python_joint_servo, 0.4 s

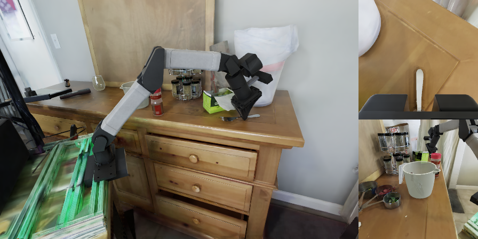R joints -7 138 128 -48 -3 -2, 557 -65 14, 54 -1 -84, -8 -100 -3, 5. Camera 119 -593 355, 26 85 -46, 94 -33 -8
arm.servo_j([-0.130, 2.403, 2.242, -0.845, -0.053, -0.030])
arm.gripper.move(0.005)

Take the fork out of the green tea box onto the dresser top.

arm.servo_j([-0.138, 2.405, 2.286, -0.894, -0.060, -0.045])
arm.gripper.move(0.016)
